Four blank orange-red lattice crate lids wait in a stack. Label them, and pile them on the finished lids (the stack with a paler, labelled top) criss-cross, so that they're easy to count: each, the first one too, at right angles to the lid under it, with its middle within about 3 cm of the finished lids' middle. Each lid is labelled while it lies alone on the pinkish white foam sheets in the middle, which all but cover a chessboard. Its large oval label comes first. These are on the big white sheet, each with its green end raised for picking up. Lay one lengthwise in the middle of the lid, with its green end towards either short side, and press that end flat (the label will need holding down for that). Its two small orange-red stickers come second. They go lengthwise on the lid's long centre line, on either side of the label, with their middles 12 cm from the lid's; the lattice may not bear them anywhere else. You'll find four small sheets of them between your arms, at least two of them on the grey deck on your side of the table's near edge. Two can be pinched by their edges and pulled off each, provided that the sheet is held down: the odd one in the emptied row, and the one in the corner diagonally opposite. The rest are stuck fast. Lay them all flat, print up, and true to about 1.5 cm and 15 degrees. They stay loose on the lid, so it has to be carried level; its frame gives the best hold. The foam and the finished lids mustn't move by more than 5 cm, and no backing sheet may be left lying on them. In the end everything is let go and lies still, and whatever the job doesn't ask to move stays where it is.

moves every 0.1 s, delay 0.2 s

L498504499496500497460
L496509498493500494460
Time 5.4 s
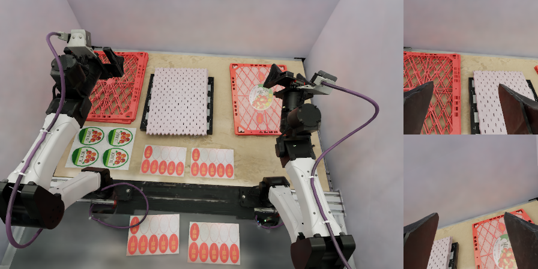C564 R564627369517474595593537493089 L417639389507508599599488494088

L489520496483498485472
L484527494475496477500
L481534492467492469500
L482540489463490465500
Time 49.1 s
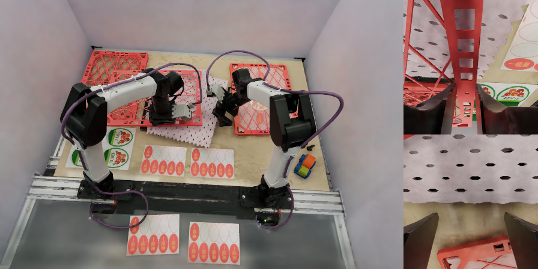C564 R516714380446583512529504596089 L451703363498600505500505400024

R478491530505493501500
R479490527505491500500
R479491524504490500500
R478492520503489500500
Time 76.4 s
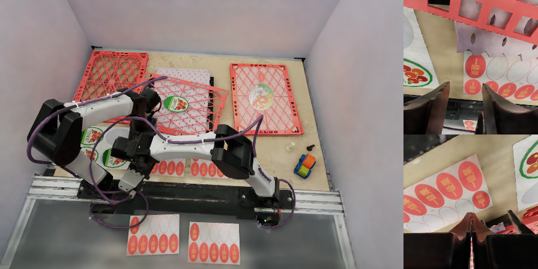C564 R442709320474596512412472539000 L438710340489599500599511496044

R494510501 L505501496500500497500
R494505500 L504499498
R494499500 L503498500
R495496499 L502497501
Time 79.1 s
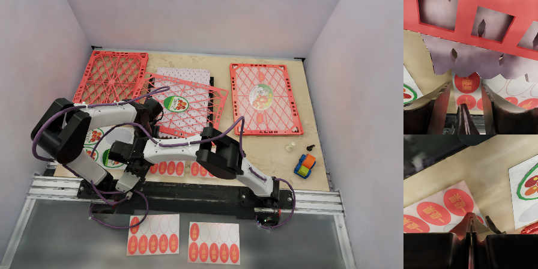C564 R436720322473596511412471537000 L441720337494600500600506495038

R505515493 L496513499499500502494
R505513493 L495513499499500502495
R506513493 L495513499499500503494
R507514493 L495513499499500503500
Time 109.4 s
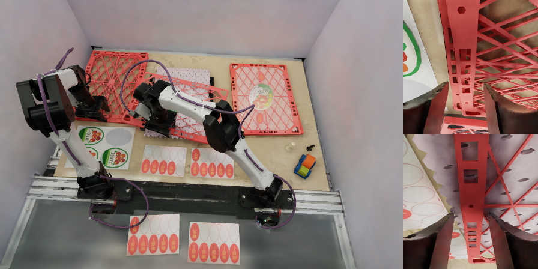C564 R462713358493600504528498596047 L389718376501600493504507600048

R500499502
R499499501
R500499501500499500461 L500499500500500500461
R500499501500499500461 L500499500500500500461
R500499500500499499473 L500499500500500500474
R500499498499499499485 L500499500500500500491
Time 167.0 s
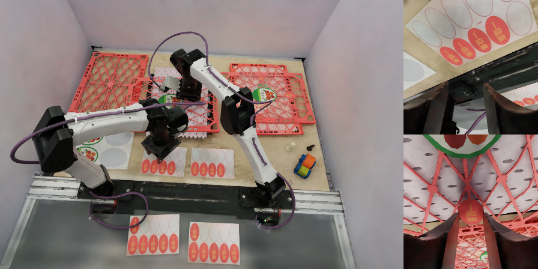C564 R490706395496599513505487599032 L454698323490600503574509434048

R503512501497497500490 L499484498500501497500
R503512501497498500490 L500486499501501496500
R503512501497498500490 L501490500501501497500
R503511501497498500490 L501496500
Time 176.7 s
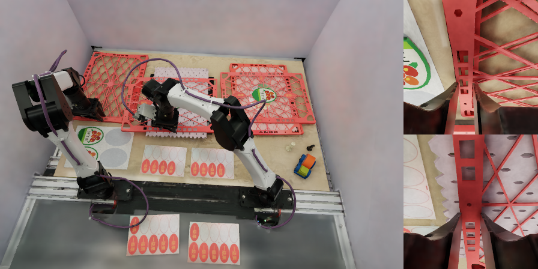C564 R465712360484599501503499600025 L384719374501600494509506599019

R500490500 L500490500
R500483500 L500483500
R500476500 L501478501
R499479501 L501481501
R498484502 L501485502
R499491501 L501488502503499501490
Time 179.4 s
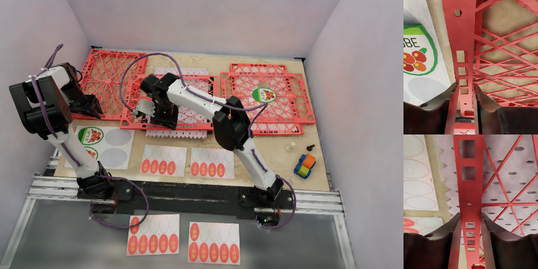C564 R465706360485599501503500600025 L384713374501600493509507599019

R533485506501514501490 L500492500
R529488513502520503490 L501490499
R524492517503524503490 L502489497
R521495519503526502490 L502488495
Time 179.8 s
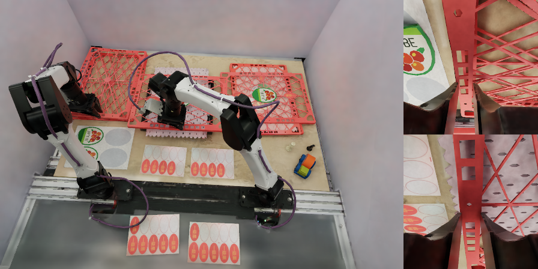C564 R476703360486599501516501599025 L384711375500600494509506599019

R522496521503527502490 L503484493
R523496523503528501490 L502479493498501500490
R526495526503529501490 L503473492499504500490
R527493528504529501490 L503468490499507500490
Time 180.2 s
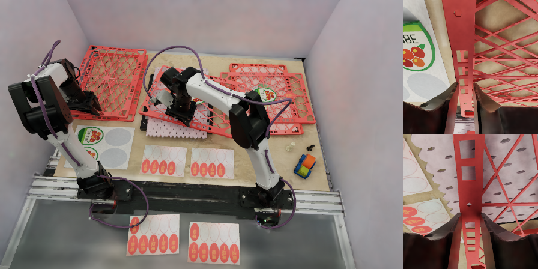C564 R484703366486599504540502591025 L383708375501600493509507599019

R528494530504529500490 L505469485500514500490
R529494530504528500490 L506471481500521500490
R530494532504528500490 L508478479500528500490
R531494534504528499490 L509484480499533500490
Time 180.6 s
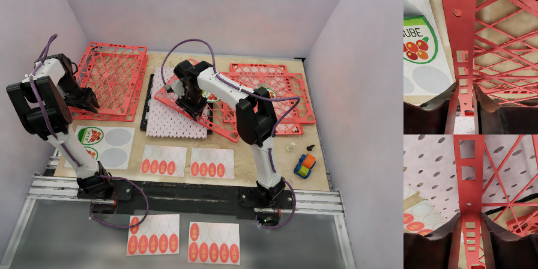C564 R494703374487599508564502577025 L384702374500600493518506598019

R533494536503528499490 L510489485499536501490
R534494538503528499490 L512491488500537501490
R535495540503528499490 L513491493501537501490
R538501539501528497490 L512491496501537501490
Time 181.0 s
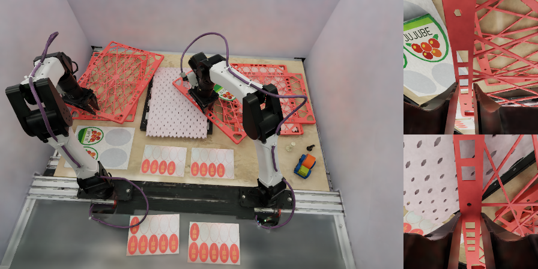C564 R504701382488599512580502559025 L386701371499600492542507590019

R541507538499527496490 L514491500501537501490
R543510537498527496490 L515491504500537501490
R546509537497527496490 L519494507499537501490
R548507537497527496490 L521497508498537500490
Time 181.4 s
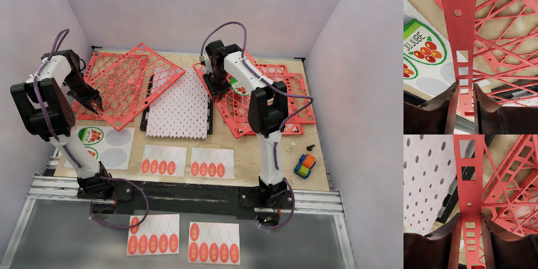C564 R518700396492598518595502532025 L391698374496600497572505569019

R548507538498527496490 L524502509496536500490
R549510535497526496490 L526503510495536500490
R537519521496519496490 L530502513496535500490
R525527510495513496490 L533501515496535501490
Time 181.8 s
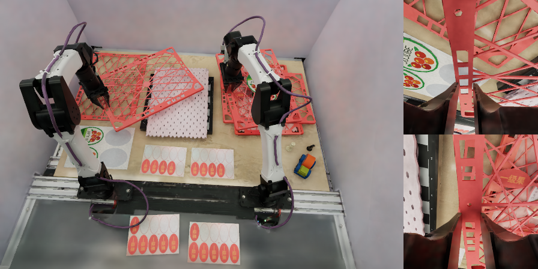C564 R531700408495598520600503509025 L398698380495600499589505546019

R512533499495507496490 L537501516496535501490
R503536497496503496490 L539502516496535501490
R502535499497501496490 L528512508495527501490
R501529502499501497490 L516520500495519501490
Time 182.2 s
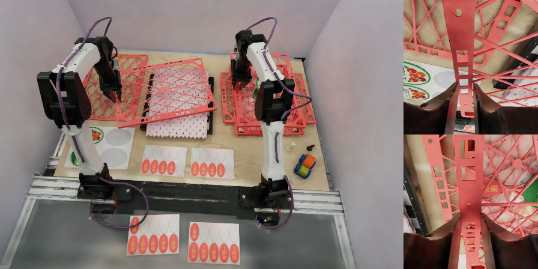C564 R538706409498599516600502498025 L412699389495600502599505511019

R500523505501501497490 L503526493495510501490
R501523504501500497490 L496528493496506501490
R501519503500500497490 L496528492496504501490
R501514503500500497490 L496526493496503501490
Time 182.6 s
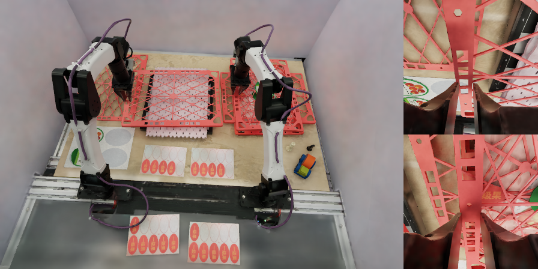C564 R538711409498599516600502498025 L416704390494600501600506500019

R501510503500500497490 L496523493497503501490
R501510502500500497490 L496520493497503501490
R501510501500500496490 L496516492497503501490
R501510501499500496490 L496512491496503501490
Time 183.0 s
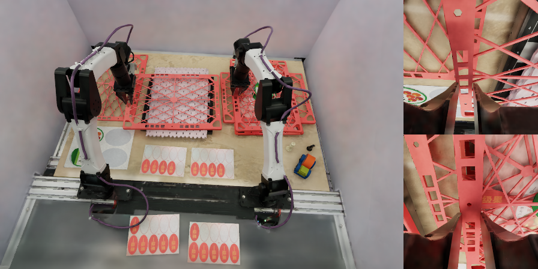C564 R538712410498599517600502498025 L416708390494600501600506500019

R501510500499500497490 L496510490496503501490
R501510499498500498490 L496510489495503501490
R501506499 L496510489495503501490
R501502500 L496510489495503501490
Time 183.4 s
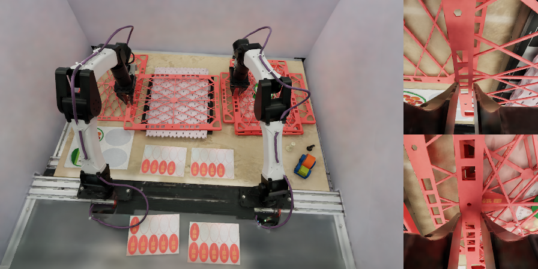C564 R539714410500599516600500498025 L416709391495600502600505500019

L496508490496502501490
L497505493497501501490
L497502496
L497501497
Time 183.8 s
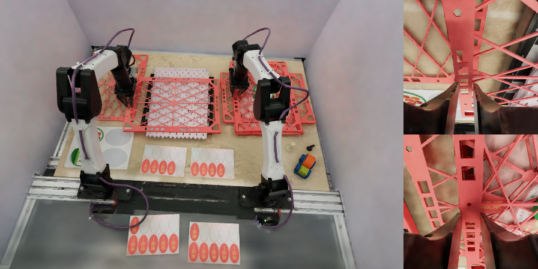C564 R539714410501599516600499498025 L416711389495600499600505498019

L498501497
L498501498
L498501498
L498500498
L498500498
L498500498
hold
R500499500500500500514 L499500499500500501514
R500499500500500500512 L499500499500500501512
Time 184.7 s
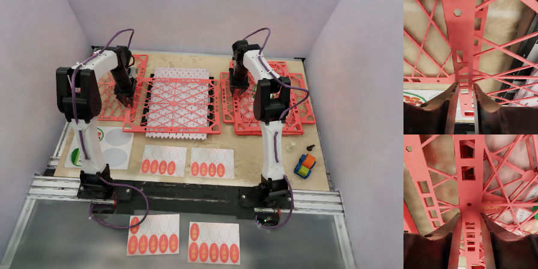C564 R539714410501599516600499498025 L416711389495600499600505498020

R500499500500500500510 L499500500500500500510
L501498503
L502497504
L503497504
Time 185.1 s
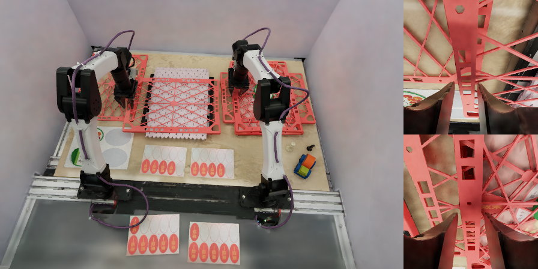C564 R539714410501599516600499498036 L414712388493600498600507496031

L503497504
L503497503
R500486499 L503486503
R500473499 L502475504
R500460481499498499500 L488464494504499500500
R500456460497495499500 L474459481506500500500
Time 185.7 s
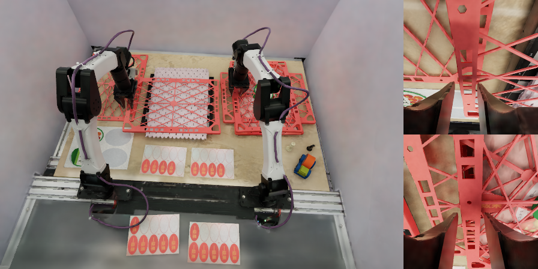C564 R539711410501599517600499498036 L414710388493600498600507496031

R501466427493491497464 L451468461509500500505
R499467410494487498464 L436475450514502500505
R498471405496484498478 L428487448517503500500
R497477412499482500500 L428496457520506501500
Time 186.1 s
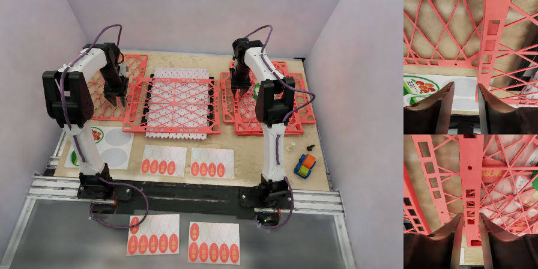C564 R538703388503600506600497504000 L399701375494600502600506502035

R498485416499482500500 L430501464521508502500
R499491414498482500500 L431502466522510502500
R499493416497483501500 L445509476519511502500
R499494419497484501500 L458516486517511503500
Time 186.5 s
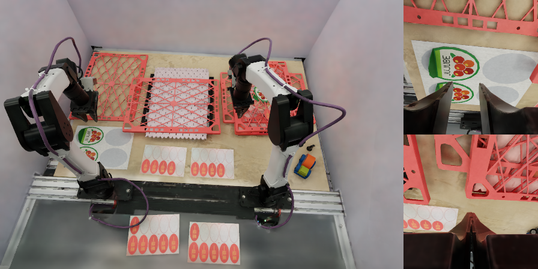C564 R536698360504600502598496520000 L375702359494599516600505506035

R500495437497488502500 L480518501513512503500
R501497451496491502500 L494517509510511502500
R501499471496495501500 L499507513508508502500
R502502481496497501500 L500503512507506502500
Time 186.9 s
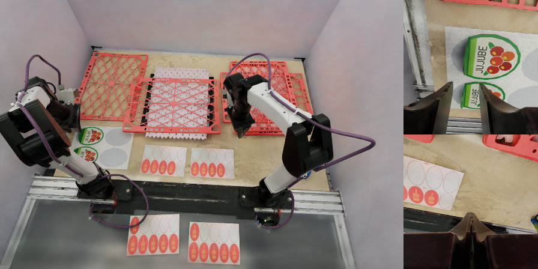C564 R534696344504600502595496531000 L367707354495597523600505501035

R501502487497498501500 L501502509505504501500
R502502487497498501500 L503502507504503500500
R502502488497498501500 L504502506504503500500
R502502488497498501500 L504502505504503499500
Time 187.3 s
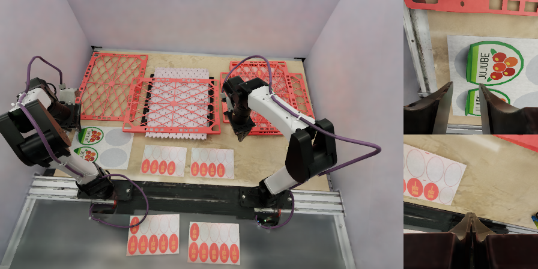C564 R534695342504600502594496533000 L366708356494596526600507499035

R501501490498499502500 L503501504503502500500
R500500493 L501499504
R500500497 L500498503
R500500499 L500498502
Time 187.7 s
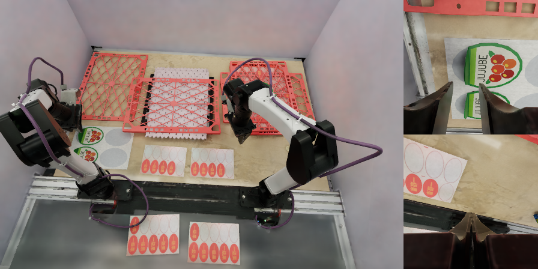C564 R535696339503600500594497533000 L367709357495596528600506498035

L501498500
L501498500
L501498500
hold
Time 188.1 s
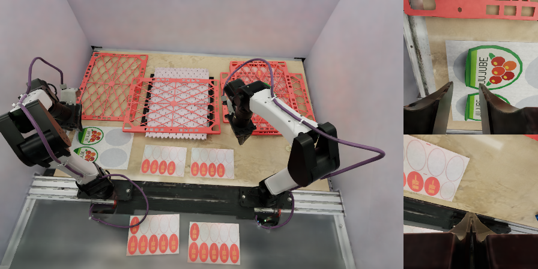C564 R534696339502600500594498533000 L367708357495595530600506498035

hold
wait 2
R497502494497495501500 L499511498
R494503488495490503500 L499521498
R484505470489477508500 L499527498
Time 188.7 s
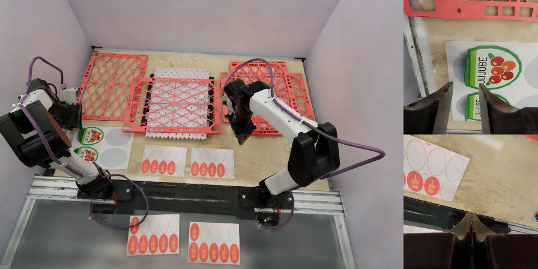C564 R534696339502600500594498534000 L367708358495595530600506497035

R476507454484466513500 L498528500
R470507439481456520500 L496522502
R467505432480451526500 L495517503
R466503430481450533500 L495511503
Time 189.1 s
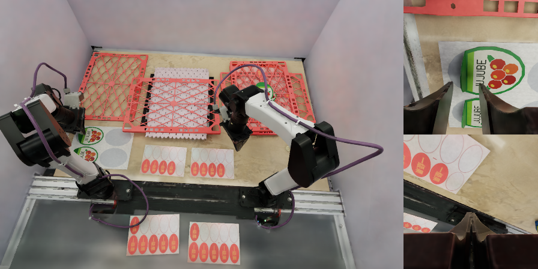C564 R527700326493598484577515562000 L368715356495595530600506497035

R463502430482450537500 L496508502
R462502431484452542500 L498508500499500499479
R459501432485454547500 L499508499498500499479
R458500436487458550500 L499508498498500499471
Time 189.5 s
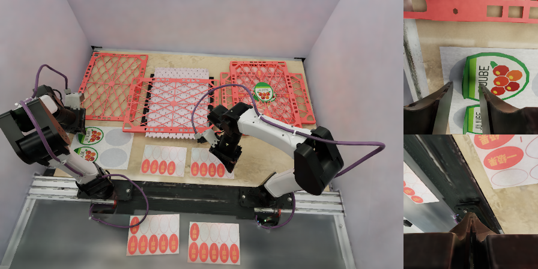C564 R518702306481591463536542583000 L367716357494595531600507497029

R457499439489462551500 L500508498498501499485
R462497453491472544500 L499507498498500499493
R466494466493480537500 L499506499
R472491483495490526500 L498506499
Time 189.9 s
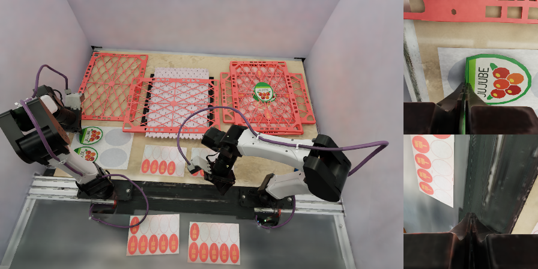C564 R509704284466574442478554581000 L368716357495595531600506497001

R478491491496494518500 L498506499
R485492495497497512500 L497496498
R489493496497498508500 L497487498
R492494496497498506500 L503468501
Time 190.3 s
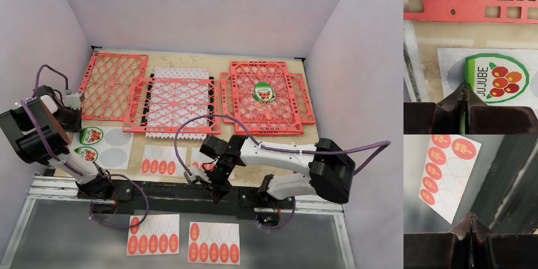C564 R504703282459568439466551579000 L368716357495595531600506497001

R493494496497498506500 L508449504
R494495496497499505500 L531447516
R496496497498499503500 L555454525
R498498498 L578472528498496499500
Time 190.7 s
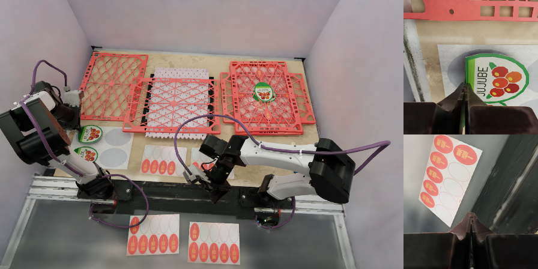C564 R503702281457565437464551578000 L370707360496595531600506495001

L584483530497492498500
L579485533498488500500
L576485537499486501500
L575488540500485501500
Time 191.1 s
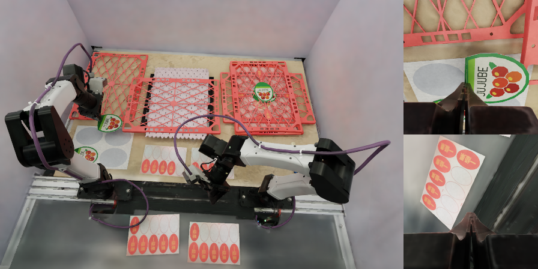C564 R502702281457564436462551577000 L398701369499595530599505486001

L575490540499485501500
L575490540500485501500
L575490541500486502500
L575490540501487502500
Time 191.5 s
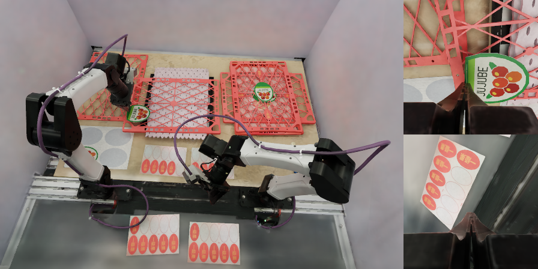C564 R502702281457564436462551577000 L430699382499596529599504489001

L574491539500487502500
L553503528500488503500
L532515518500489503500
L507519505499490504500
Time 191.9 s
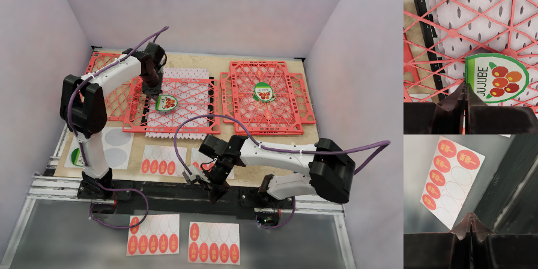C564 R502702281457564436462551577000 L455698393500595530600503492001

L496514505500491504500
L494505507502493503500
L494502507503494503500
L494502506502495503500
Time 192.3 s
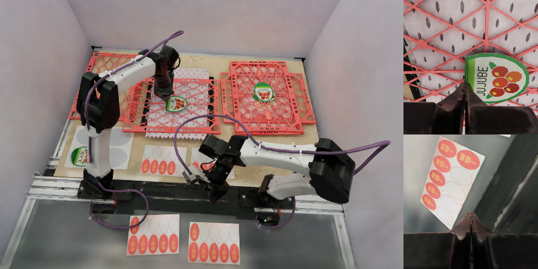C564 R502702281457564436462551577000 L458704392497596527600504496001

L494502505502495503500
L494502505502496503500
L494502504502496503500
L495502504501496502500
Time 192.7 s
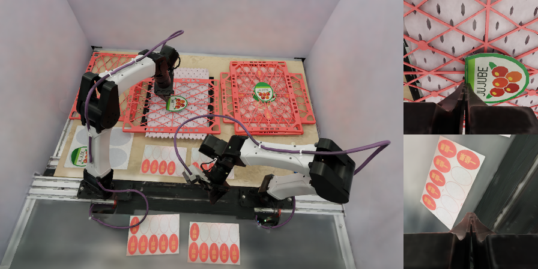C564 R502702281457564436462551577000 L458703393497596528600504497001

L496502502501497502500
L497502501
L498500501
hold
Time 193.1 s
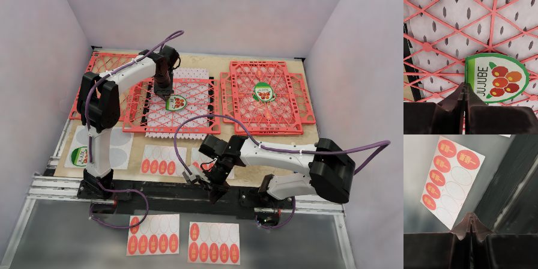C564 R502702281457564436462551577000 L457704394494596529600507500001

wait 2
L500502500
L500504500
L500505500499500500514
L500505499499501500505
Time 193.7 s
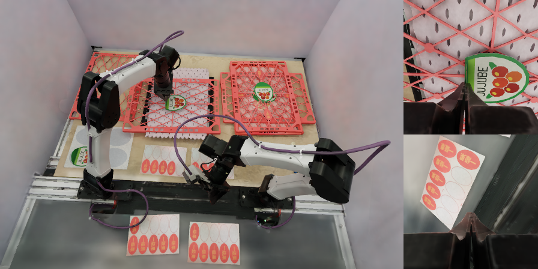C564 R502702280457564436462551577000 L457704394493595529600507501001

L500503500500501499512
L500501500500501499506
L500495500500501499529
L501488501500501499521
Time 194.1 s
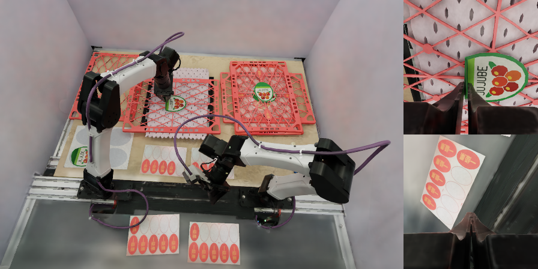C564 R502702281457564436462551577000 L456706394493596529600507501017

L501477501500501499524
L501467501500501499511
L498463502500500500507
L493466500
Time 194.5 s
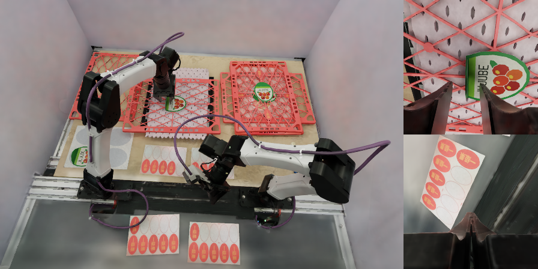C564 R502702281457564437462551577000 L457703394493596529600507501044

L469480497492499508500
L448491496486498514500
L482496497487499514500
L525500493489501512500
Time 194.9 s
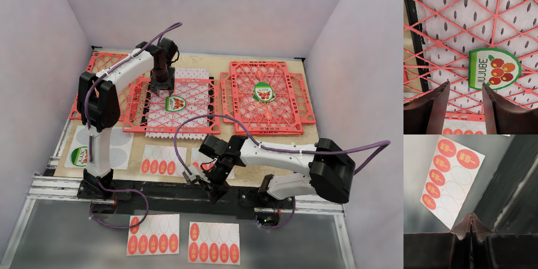C564 R502702281457564437462551577000 L452696396489596527599510503044

L558499488493504508500
L571497482495504504500
L542498480495501503500
L512500485495497503500
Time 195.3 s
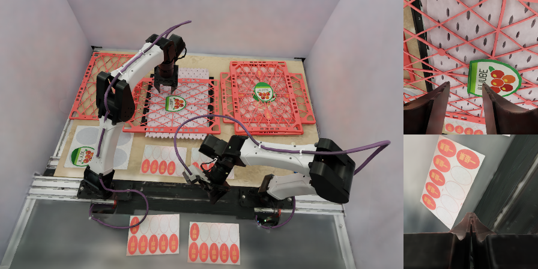C564 R502702281457564437462551577000 L465699398482596522598519499044

L489499490495495504500
L488497494497497503500
L493496496498498502500
L496497496
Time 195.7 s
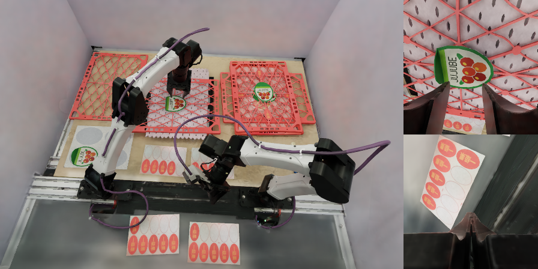C564 R502702281457564437462551577000 L469699395480596519598520501044

L497497496
L497496496
L497496497
L498496499
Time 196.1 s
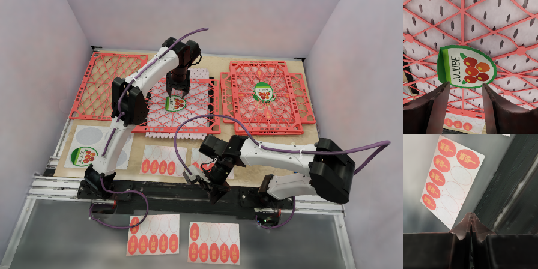C564 R502702281457564437462551577000 L468699394479596518598521501044

L499497500
L500498500
hold
hold
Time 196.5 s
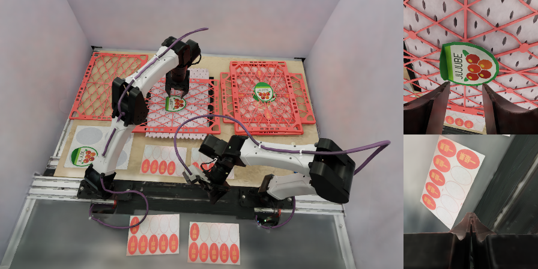C564 R502702281457564437462551577000 L468698394479596517598522501044

hold
L499509499
L499519497
L499524497
L502516502504500498500
L507502509508500496500
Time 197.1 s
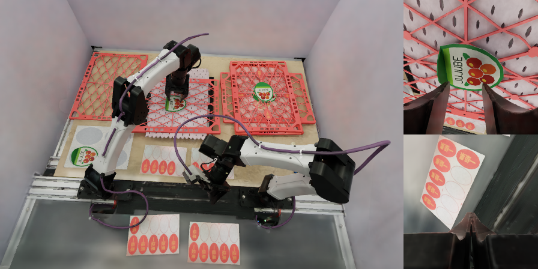C564 R502702281457564437462551577000 L465708391474596511596527499044

L507507509506500498500
L507511509506500499500
L506515509505500499500
L505515509505500499500
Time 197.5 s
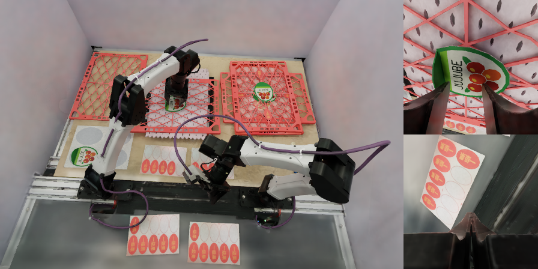C564 R502702281457564437462551577000 L465708391475596513597525500044

L504516510505500499500
L502515509505500499516
L499515509505500499516
L497516509504500496524
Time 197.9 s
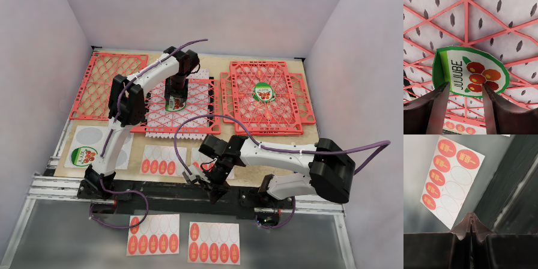C564 R502702281457564437462551577000 L464707391474596514597526500053

L499517509504501493514
L501519509503502489513
L504521510503503486505
L505522510503503485500
